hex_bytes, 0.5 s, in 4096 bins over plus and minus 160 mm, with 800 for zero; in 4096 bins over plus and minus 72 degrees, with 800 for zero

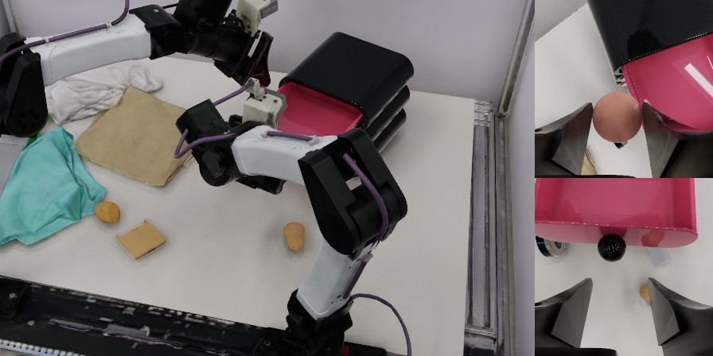R 0 897 954, 46 47 76, 86 -1 -51, 66. L -20 825 1138, 67 54 50, 59 1 -81, 55. Camera 1048, 0 70 72, 100 0 0

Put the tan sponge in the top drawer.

493AF596D82D7D47993948C0CA99E27EE8D7817863
